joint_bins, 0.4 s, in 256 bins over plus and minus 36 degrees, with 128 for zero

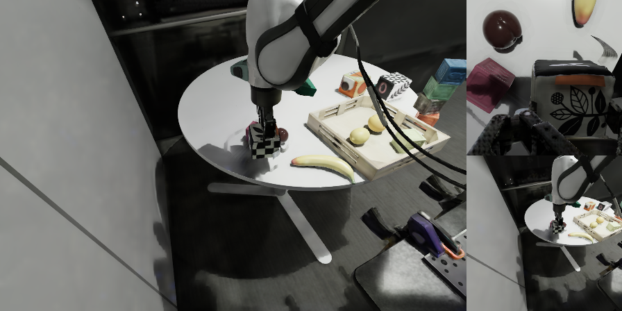R joints 21 31 4 -110 -3 141 -41, 566 267 109, 0 0 -100, -94 35 0, 69. Camera 141 525 527, 66 -25 -71, -41 -91 -7

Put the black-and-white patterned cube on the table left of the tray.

128 139 127 130 127 138 128 86
